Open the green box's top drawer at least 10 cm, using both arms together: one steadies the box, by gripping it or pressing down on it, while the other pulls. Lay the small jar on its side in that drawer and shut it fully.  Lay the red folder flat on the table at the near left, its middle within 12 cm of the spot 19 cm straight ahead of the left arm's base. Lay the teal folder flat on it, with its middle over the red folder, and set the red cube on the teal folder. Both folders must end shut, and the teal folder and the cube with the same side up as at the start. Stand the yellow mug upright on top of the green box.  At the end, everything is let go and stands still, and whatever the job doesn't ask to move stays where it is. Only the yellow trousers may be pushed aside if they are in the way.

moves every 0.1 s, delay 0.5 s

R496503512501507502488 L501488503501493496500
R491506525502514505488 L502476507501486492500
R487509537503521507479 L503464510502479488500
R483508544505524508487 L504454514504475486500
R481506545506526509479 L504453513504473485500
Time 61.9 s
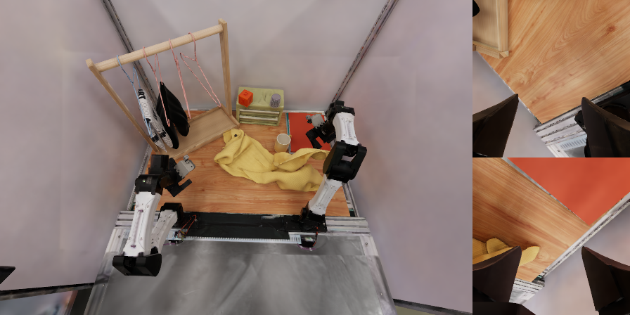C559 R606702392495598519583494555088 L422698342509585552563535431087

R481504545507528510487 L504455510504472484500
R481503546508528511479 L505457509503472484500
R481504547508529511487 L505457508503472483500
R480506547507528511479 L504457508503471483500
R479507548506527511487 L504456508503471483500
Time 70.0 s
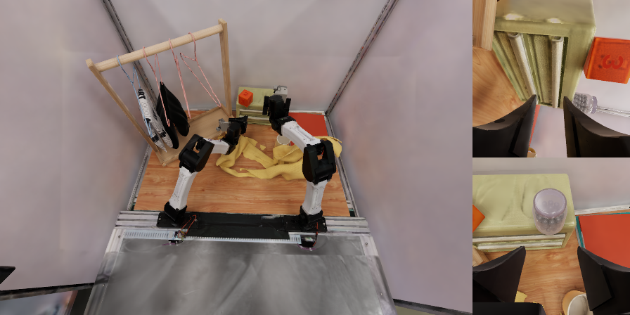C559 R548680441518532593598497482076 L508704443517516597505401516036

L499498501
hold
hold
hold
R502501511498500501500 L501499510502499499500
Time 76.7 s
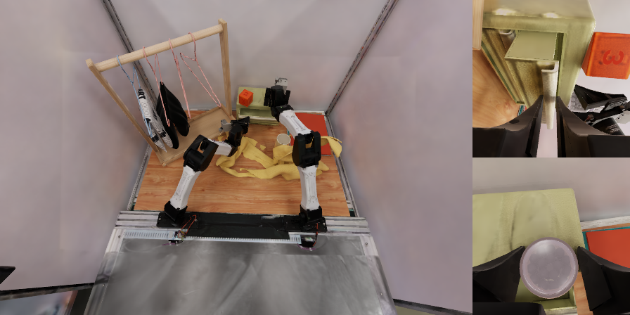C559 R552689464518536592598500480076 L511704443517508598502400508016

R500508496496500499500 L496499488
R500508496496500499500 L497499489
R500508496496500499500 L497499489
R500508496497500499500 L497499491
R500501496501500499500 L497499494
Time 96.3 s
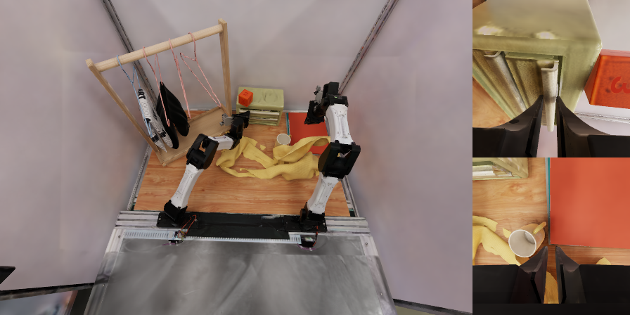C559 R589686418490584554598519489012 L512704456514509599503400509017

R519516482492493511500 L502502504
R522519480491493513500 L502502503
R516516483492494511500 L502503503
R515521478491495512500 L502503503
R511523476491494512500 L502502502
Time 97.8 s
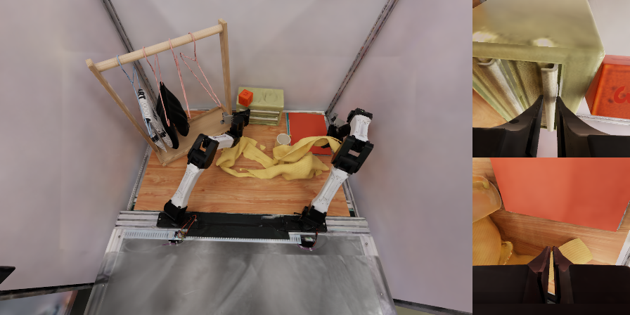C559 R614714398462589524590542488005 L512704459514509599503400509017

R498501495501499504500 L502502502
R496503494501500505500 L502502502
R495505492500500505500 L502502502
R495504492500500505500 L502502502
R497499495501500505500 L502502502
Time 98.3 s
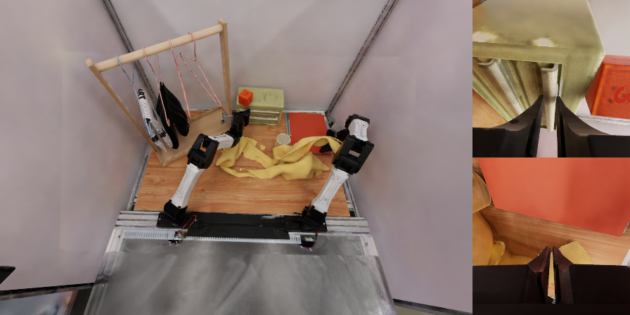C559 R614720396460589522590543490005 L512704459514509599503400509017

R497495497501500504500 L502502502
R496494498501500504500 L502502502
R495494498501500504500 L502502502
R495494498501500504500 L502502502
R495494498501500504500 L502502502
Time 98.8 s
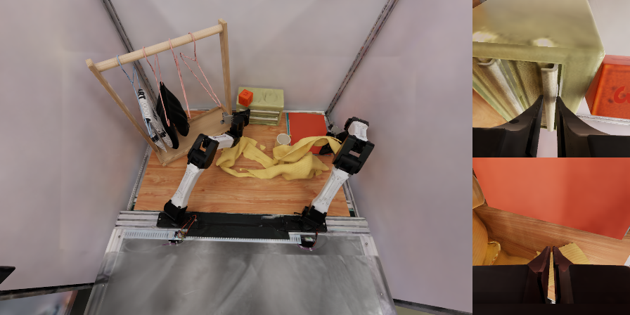C559 R614724394459589521589544490005 L512704459514509599503400509017

R496494497500500504500 L502502502
R497495497500500503500 L502503502
R498496498 L502502502
R498496498 L502502502
R498497498 L502502502
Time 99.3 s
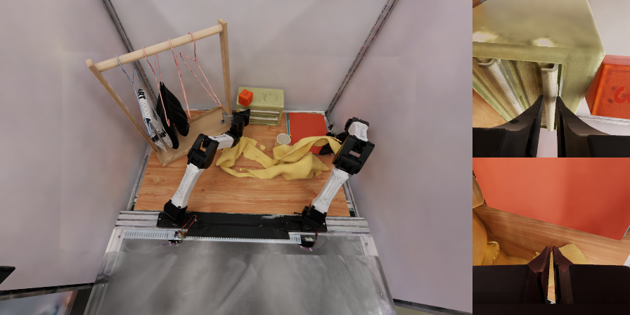C559 R614724394458588522589544491005 L512704459514509599503400509017

R499497499 L502502502
R500498500 L502502502
R500498500 L502502502
R501498501 L502502502
R501498501 L502502502
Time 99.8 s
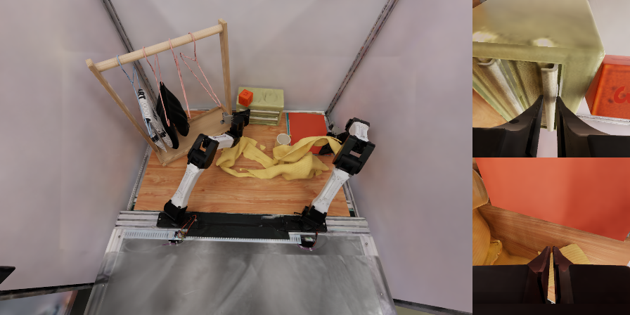C559 R614723394456587522588547491005 L513704459514509599503400509017

R501498501 L502502502
R501498501 L502502502
R501498501 L502502502
R501498501 L502502502
R501498501 L502502502
R498507499501500500500 L502502502500502501538
R495516497501501501500 L502502502500502501538
R493525494 L502503502500502501535
R491531494502501503500 L505489501503502497505
R492529494503501502500 L512486492504504497500
R493525492503502502500 L512487488504504497500
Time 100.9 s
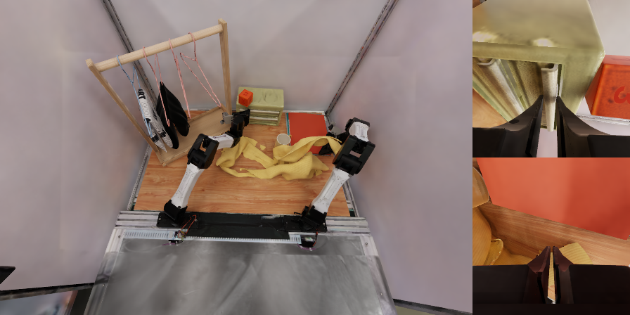C559 R613723394455587522588547491005 L512704459514509599503400509018

R493515485502502501500 L511489484503504497500
R495509481502503501500 L511490480503504497500
R496505477502503500500 L510489472503504497500
R496504474501503501500 L511489465502504498500
R496505474 L511486458501504498500
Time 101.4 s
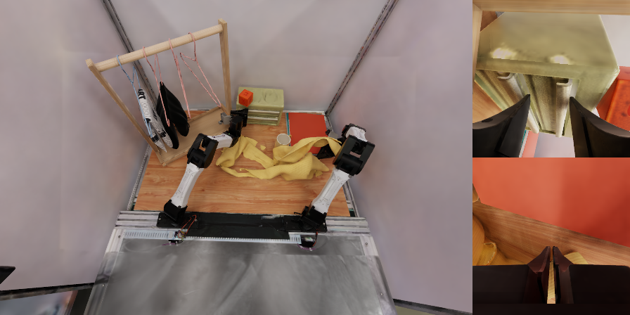C559 R611730391454586522587549491005 L509709460512513598506401513053

R495506474500503501500 L512483454501504499500
R495507474 L516474451501505498500
R494507474500503501500 L519466450502506498500
R496507481 L521467459502506497500
R496508484 L518469463502506497500
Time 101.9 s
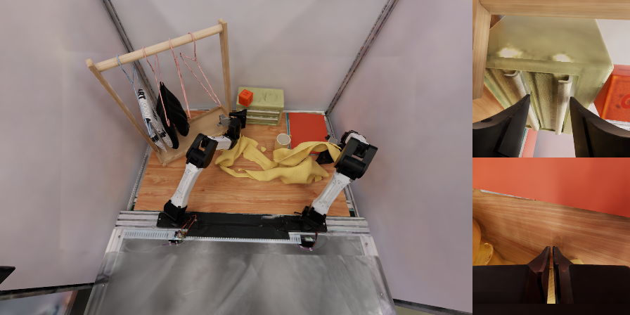C559 R608732382454585525586549489005 L507709457511511599504401510054

R496508487500502501500 L516478466500506498500
R495508486 L514488465498505500500
R495507486 L516490467498506500500
R496507489 L518490470498506500500
R496508489 L518495473498506500500
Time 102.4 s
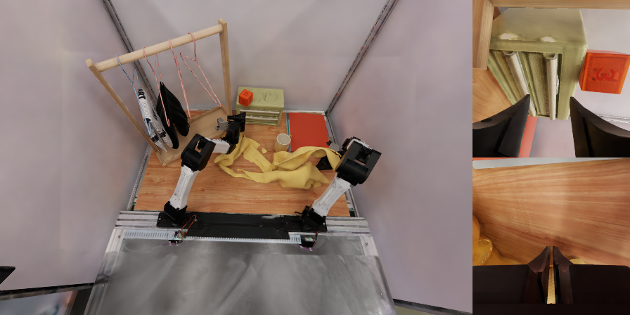C559 R607731374455585527586549487005 L505702447510509599504400509054

R496508488498502501500 L517499477498506500500
R495508486498502501500 L516503478497506501500
R495507485498502501500 L517503479497506501500
R496507485498502501500 L517503479497506501500
R497508488498502502500 L517503479497507501500
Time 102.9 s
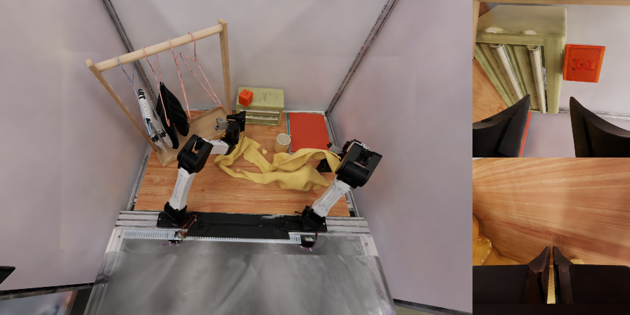C559 R606731371456585528586549486005 L505696442510507599503400507054

R497508491 L516502481498506500500
R498509493 L512500488498505500500
R497509494 L505501495
R497509494 L501504499
R497509494 L499505500
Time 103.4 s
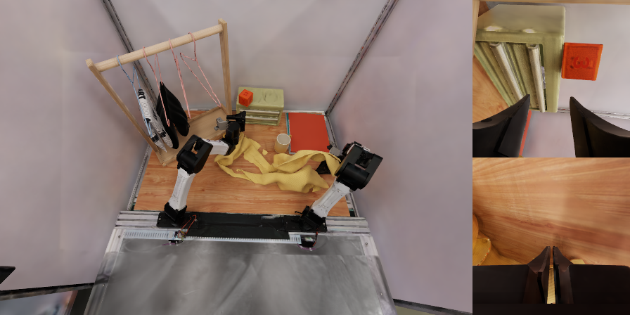C559 R605731368456585529586549485005 L505696440510508599503400508054

R497508495 L498505501
R498506496 L498503502
R498504498 L499501501
R499504499
R499503499
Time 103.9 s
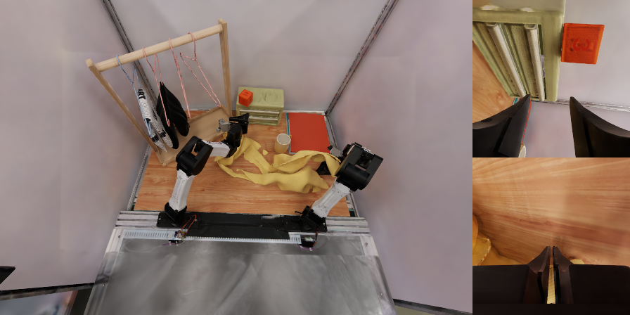C559 R605732367456585529586549484005 L509695436515509599503400508054

R499503499
R499503499
R499502499
hold
hold
hold
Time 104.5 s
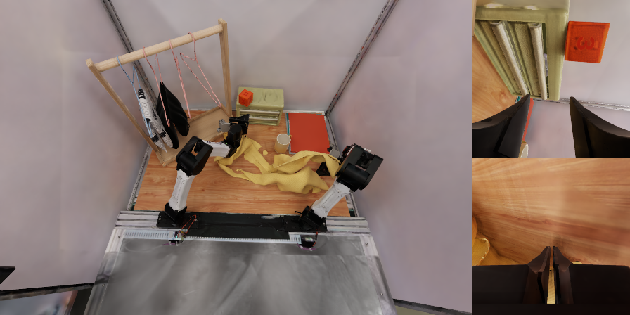C559 R605733366456585529585550484005 L510696436516510598504401510054

R505493512501500499500 L500506510501499500482
R510486525 L501512519501499500482
R510486525 L501512519501499500486
R513479533503500499500 L502519526500500500480
R510476533503500499500 L502528528499500501481
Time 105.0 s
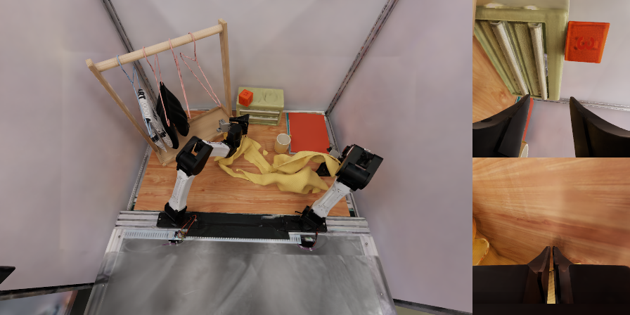C559 R604733366455585528585550483005 L510696436516510598504401510054

R505480526 L504527524499501501486
R503474529503501499500 L504528524498501502481
R500468527503503498500 L503528523498501502482
R500467527503503498500 L504524522499501501489
R501462531506504496506 L504523522
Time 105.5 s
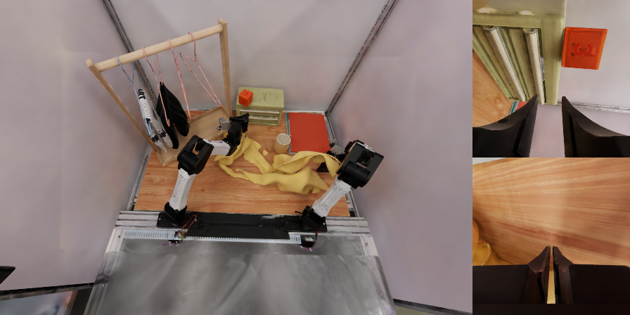C559 R609731372457585530586549485005 L510695440515508599502400508025

R500459530506504495506 L502525520497500502500
R500457529507505494505 L503522520497500502500
R500451532509505492506 L503519519498501502500
R499447533510506489506 L502520518498501502500
R499447531510506488500 L502522516497501503500
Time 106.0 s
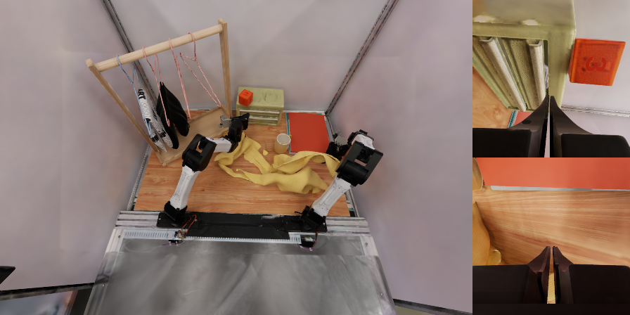C559 R612723382460585534587547487006 L511699448515507599501400507000

R496444533511507485510 L501523514497500503500
R493444534512507483509 L501523513497500503500
R494450531511507484507 L502522511497501503500
R490449533513508482512 L501522511497501503500
R489449534514509480511 L500522511497500503500
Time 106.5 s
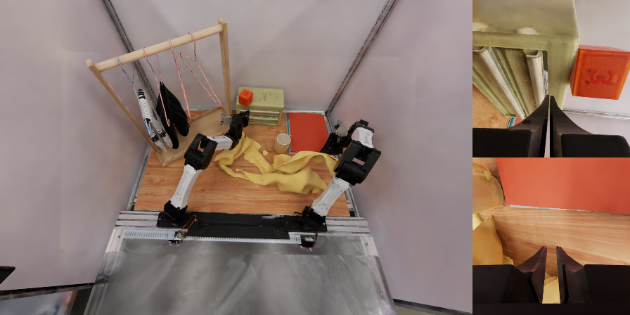C559 R611714391464584540589544486016 L511699453515506599501400506000

R489451532514509480508 L500521511498500502500
R485448534516509478512 L500522509498500502500
R485447535517511477511 L500522507498500502500
R488448534517511478508 L500522506497500502500
R483447533519513479512 L500520506498500502500
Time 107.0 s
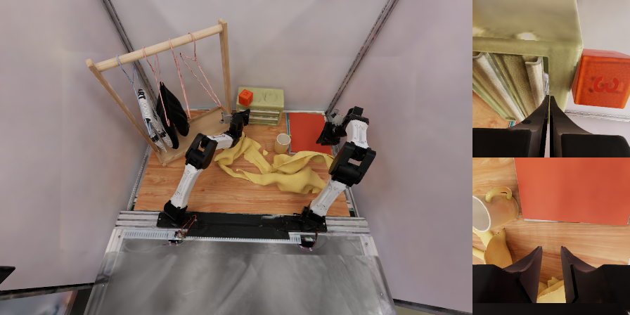C559 R606703399476586546593534486032 L512699456515507599501400507000

R480447532520515480512 L500520506498500502500
R483450528520516482509 L500519505
R477453524521517485515 L499514503
R475457521522520487514 L499513501498501502500
R477460517522521489511 L499513500497500503500
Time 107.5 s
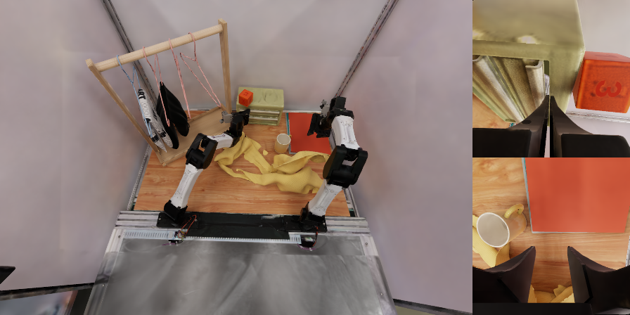C559 R595696407494586551598515486048 L512700457515507599501400507000

R474464513522522491515 L499513500497500503500
R476467512521522493515 L499513499497500503500
R481468511521522494510 L499513499497500503500
R484467510520520496500 L499513499497500503500
R492470510518517497500 L499513499497500503500
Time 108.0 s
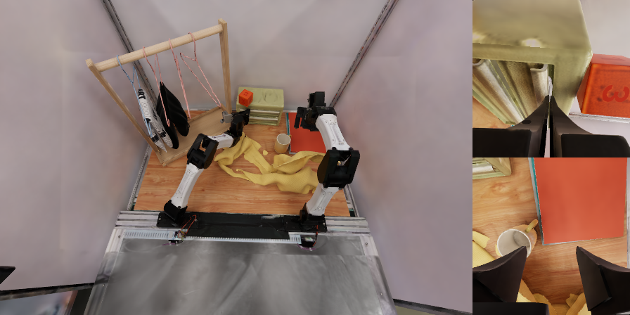C559 R582690413513580559598500478072 L512701459515506599501400506000

R501472509516514498500 L499512497497500503500
R506473509514511498500 L498512495497500503500
R507475508513509498500 L498512491497500502500
R505476507512507498500 L498512488497500502500
R504476507512507499500 L498512487497500502500
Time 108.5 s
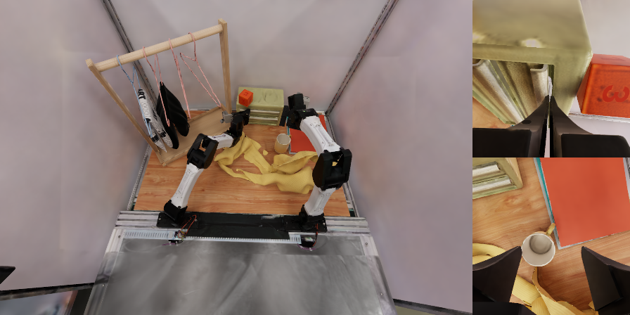C559 R570688414527572563593495465087 L513701459516506599501400506000

R504475507511506499500 L498510486496500503500
R503476507511505499500 L499508485495499503500
R502479504508504499500 L500489486
R501484503506503499500 L503465489506499495500
R501492501503501499500 L503454493510499493500
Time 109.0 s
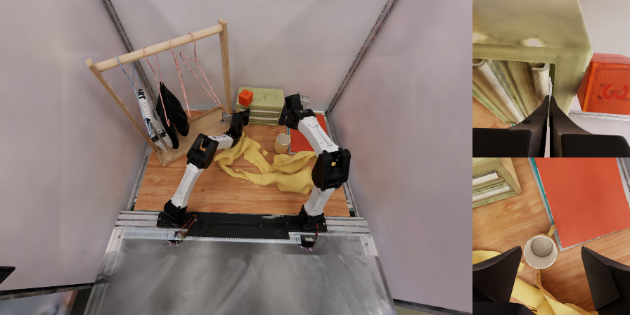C559 R570687415532570564591495459087 L512702458516504599500400504000

R501498501 L503449495511499492500
L504448496511499492500
L504448496510499492500
L504447497510499492500
L504447497510499492500
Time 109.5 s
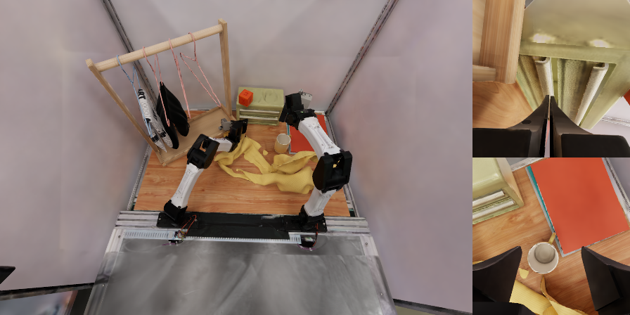C559 R571681416536563569589498454087 L510718454515520597510402518000

L504448497510499493500
L505450498510499492500
L505454500510499493500
L504466501507500494500
L501485502504500496500
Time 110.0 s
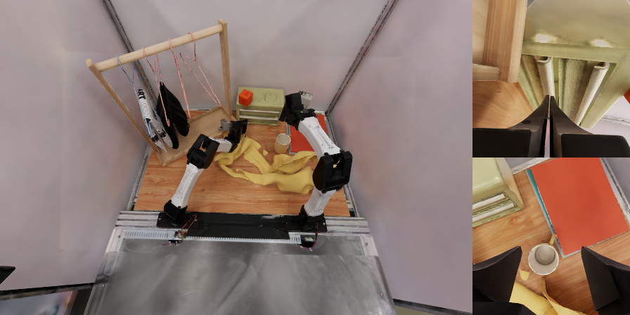C559 R571681417537562569589499454087 L509718453515519597510402518000

L499500502
L499506502
L499508502
L499508502
L499508502
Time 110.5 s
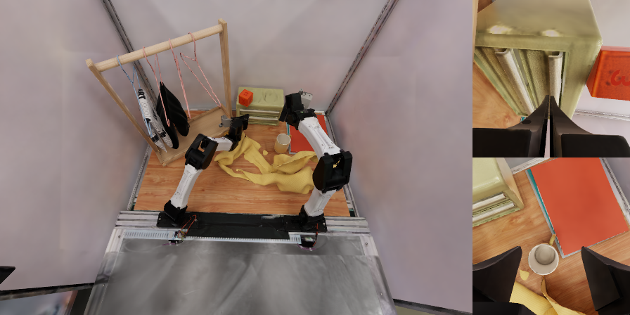C559 R571681417537562569589499454087 L511704452515509598504400509000

L500508501
L501508501
L502507500
L501507500
L501507501
L500507501
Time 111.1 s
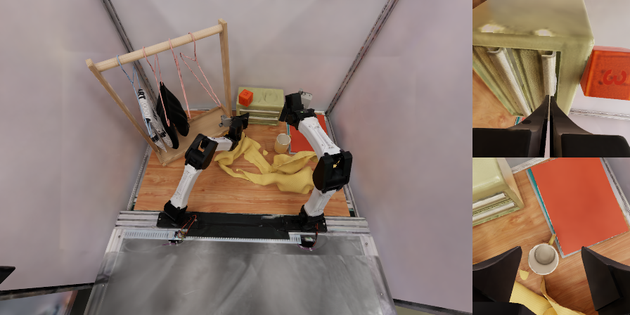C559 R571681417537562569589498454087 L511703452515508599502400508000

R499503499501503499500 L498502487499500501525
R498507499502506499500 L495497472498500501525
R499508498502507498500 L493495468498500501522
R499511498503510497500 L492479460500501502526
R500514498503512496500 L494455459505503500524
R502513499504512497500 L494449464507502499518
R502515500504512496500 L491452462507505504513
R503518500504513496500 L489461460506508509512
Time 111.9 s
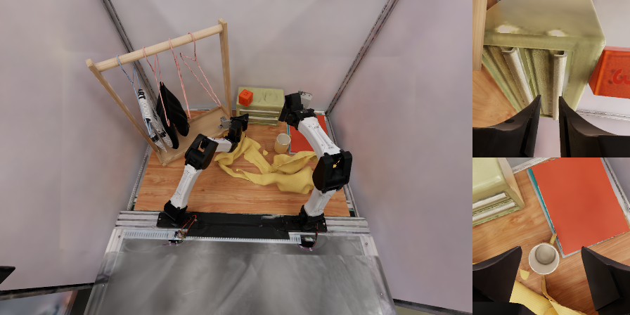C559 R570681416537562569589499454087 L509709449515513598505401512024

R503517500503512496500 L489475463504508511509
R502519500503513496500 L490476461503512513513
R502522500503514495500 L491475459503514515512
R503523500502512495500 L491480462502513515509
R503525499502513495500 L488481460502514517513
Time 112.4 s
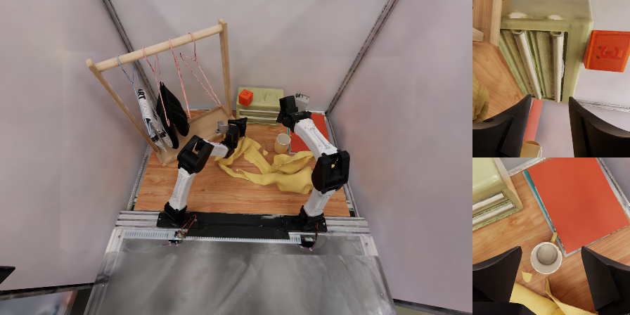C559 R568682415543559568585498448087 L506704436518515597509401513055

R503524498502513494500 L486484459501514519512
R504521499502512495500 L485495462499512518509
R503522498502512494500 L480496461499512520505
R504523497502513494500 L477496460499513521505
R505522496501512494500 L477502463498512520500
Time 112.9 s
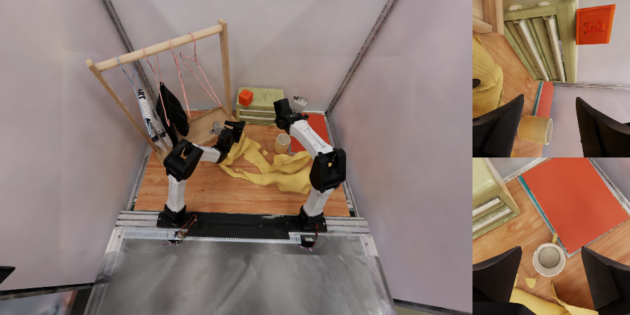C559 R567685415551555566580499439087 L503697423528516595524403510073

R504523495501513493500 L475499461498512521500
R504522494501513493500 L474499460498512522500
R505519494501512493500 L475506462497511521500
R504518494501512493500 L472506460497511522500
R505515495502513492500 L470508459497512523500
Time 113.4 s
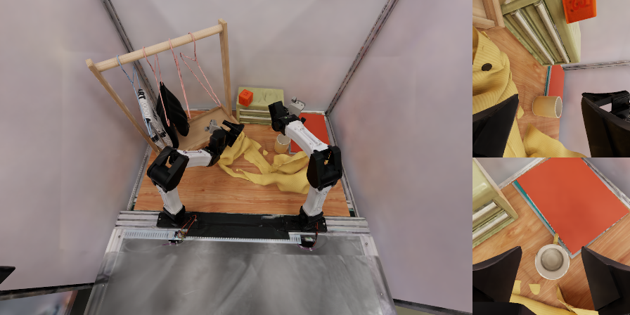C559 R566688415558551563573501432087 L497692411538521590542409504087

R505512495502512492500 L471512461496511522500
R504514495502512492500 L469511459496511523500
R505514494502512492500 L469511458496512524500
R505512495502512492500 L472515460495511523500
R506514495502511491500 L469514458495511523500
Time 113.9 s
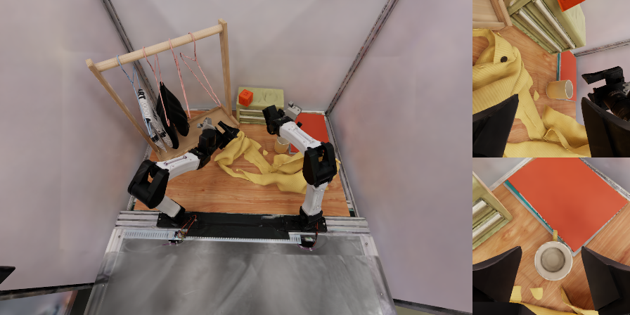C559 R565693414566548558566500425087 L489686400543527586558419496087

R506515494501511491500 L468513457494511524500
R507514493501510490500 L470512461494511522500
R507514494501510490500 L468505462494510521500
R508514494501510490500 L467499464495509521500
R508513494501509490500 L468496466495508519500
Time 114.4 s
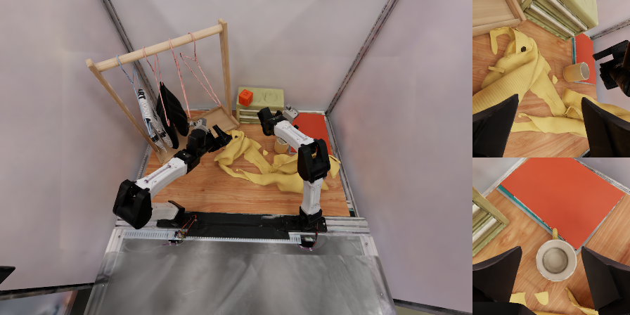C559 R564697414572545553558502419087 L479682389545536581573433489087

R508514494500508489500 L465493465495506519500
R508514493500508489500 L462494465493504519500
R507513494500508489500 L461495465492503519500
R507510494499506489500 L458494466490501519500
R507506494499504490500 L456494466489500519500
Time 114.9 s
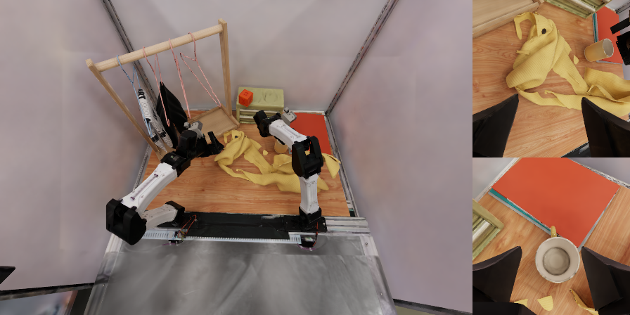C559 R564701414578542546550503413087 L469682377543549576585451484087

R508502493498502490500 L454493467489499519500
R507500495498501491500 L465499472490499515500
R506500496498500491500 L465499471490499515500
R505500497498500491500 L463498471489498515500
R505501497498500492500 L458492471489496516500
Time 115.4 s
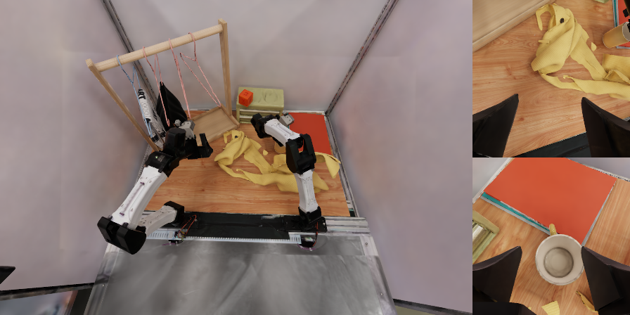C559 R564706414583539540543504410087 L456674369535559573593466484087

R504501498498500494500 L464494476491497514500
R503501498499500496500 L469499476490498513500
R502499499 L473503477489499512500
L474501479490498511500
L478499482492499510500
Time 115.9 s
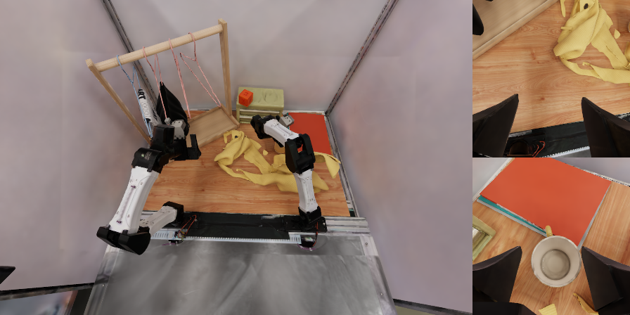C559 R565705413585536539541502409087 L443669362522569569597479489087

L481501483493499509500
L484502484494499508500
L485502486494499507500
L486502487495499506500
L486501489495499505500
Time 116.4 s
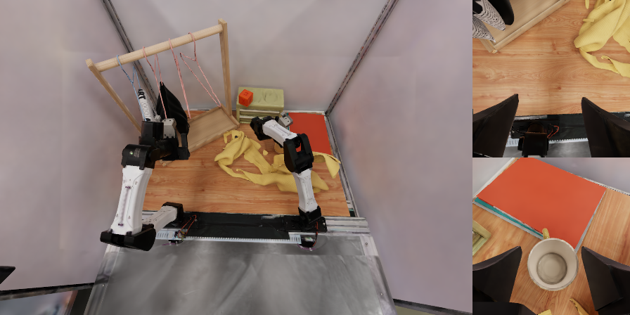C559 R566706412587532539541498409087 L433664357511575565599490494087

L487501489495499505500
L490501490495500504500
L494502491496501504500
L496504491496501503500
L496504492497500502500
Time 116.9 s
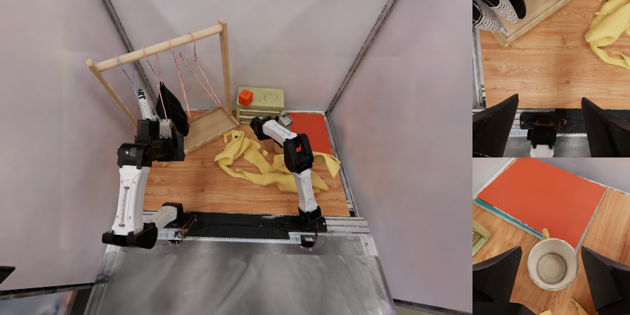C559 R566706412587532539541498409087 L429663355505578563600496496087

L496504493497500502500
L497504493497500502500
L497503494498500502500
L498502495
L498501497
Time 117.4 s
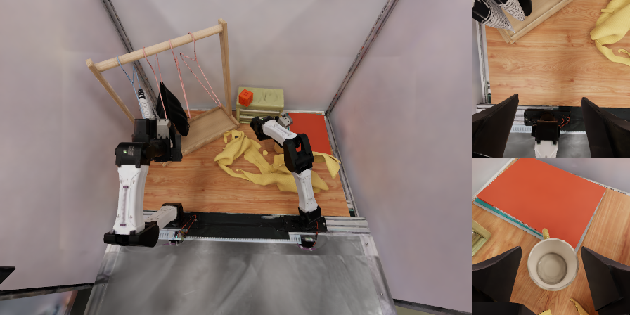C559 R566706412587532539541498409087 L427662354503579561600498497087

L499501498
hold
hold
hold
L500502501
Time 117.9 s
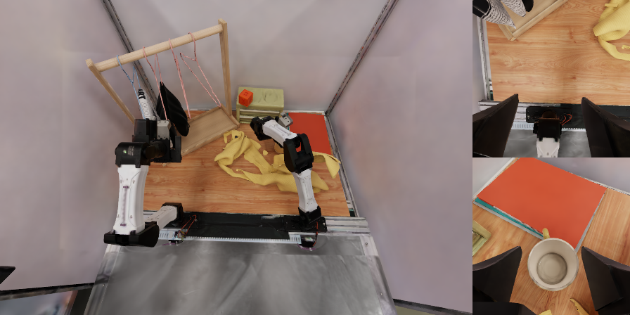C559 R566706412586532539541499409087 L426663353502580559600500497087

L500502501
L500502501
L500502501
L500502501
L501502501
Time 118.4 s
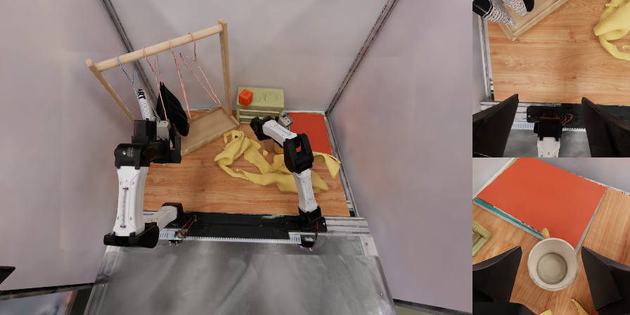C559 R566706412586532539541499409087 L426662352502580560600501497087

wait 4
R501501499
R501503498
R501508498
R500511500
R500513501
R499513502
R499512502
R499509503
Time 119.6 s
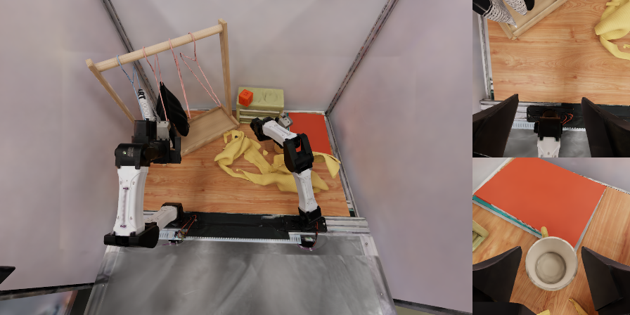C559 R566707412587532538541498409087 L426663352501580560600501497087

R499510503
R499511502
R500514501
R500516501
R500514501
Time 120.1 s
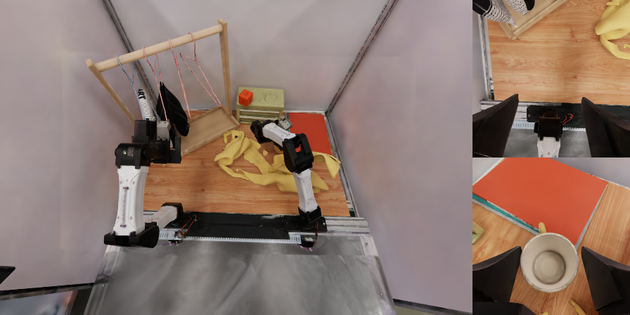C559 R566711411586532539541498409087 L426663352501580559600501497087

R500512501
R500510501
R500510500
R500510500
R500510500
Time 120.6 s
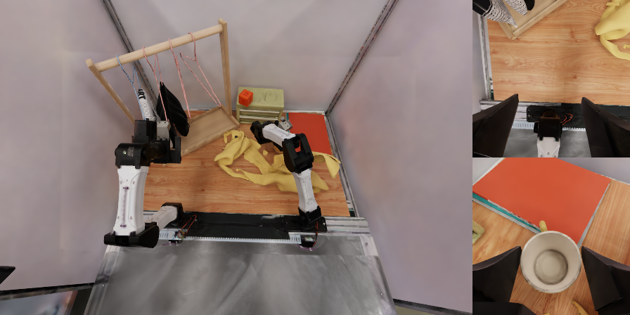C559 R566713411586532539541500409087 L426663352501580559600501497087

R500509500
R500505500
hold
hold
hold
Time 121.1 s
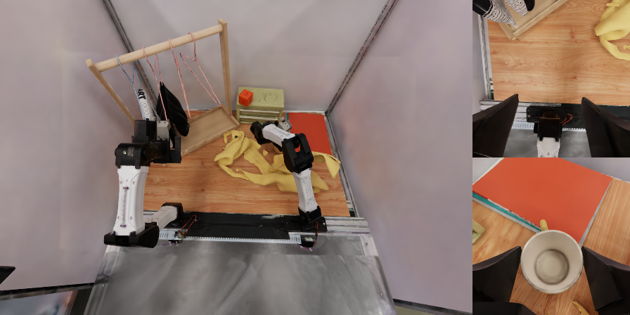C559 R566714412586532539541500409087 L426663352501580560600501497087

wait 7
R500498500500500501460
R500498500500500501460
R500498500500500501460
R500498500500500501460
R500498500500500501460
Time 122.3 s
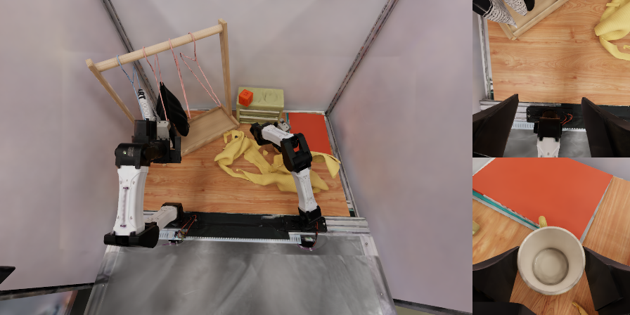C559 R566716412586532539541498409087 L426663352501580560600501497087

hold
hold
hold
hold
R497479502500496501490
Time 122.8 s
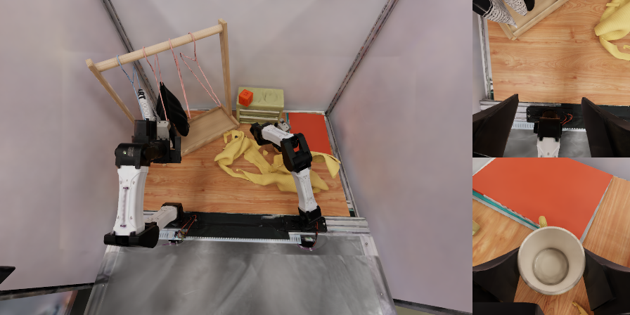C559 R566716412586532539541498409078 L426663352501580560600501497087

R495460503500493500490
R492444506501488500490
R491430510504485498490
R488429514506481497490
R486434519507479496490
R484442521506477495490
R482447524506476495490
R480446526508476496490
R479443527509476498490
